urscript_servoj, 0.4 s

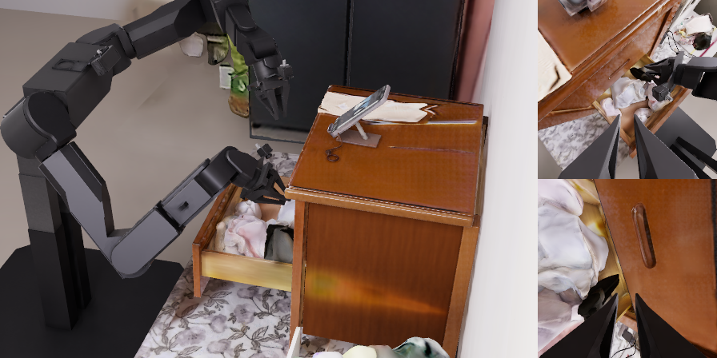R joints -42 11 24 -96 -3 48 73, 667 -72 346, 77 19 -60, 63 -29 72, 23. L joints 109 -37 -100 100 106 16 -54, 619 82 489, 41 -41 -82, -70 -71 0, 19. Torso joints 169. Base. Camera 1041 -1727 1509, -20 81 -55, 97 24 0
servoj([-0.7413, 0.1915, 0.4246, -1.6830, -0.0557, 0.8317, 1.2734]) # right
rq_move(195) # right
servoj([1.9085, -0.6522, -1.7459, 1.7444, 1.8460, 0.2853, -0.9454]) # left
rq_move(206) # left
set_torso([0.169])
set_base([0.000, 0.000, 0.0000])

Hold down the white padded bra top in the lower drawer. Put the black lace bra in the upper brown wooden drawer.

servoj([-0.7261, 0.1603, 0.3224, -1.6763, -0.2719, 0.7800, 1.4824]) # right
rq_move(173) # right
servoj([1.8997, -0.6522, -1.7459, 1.7440, 1.8307, 0.2853, -0.9235]) # left
set_base([0.000, 0.000, -0.0002])
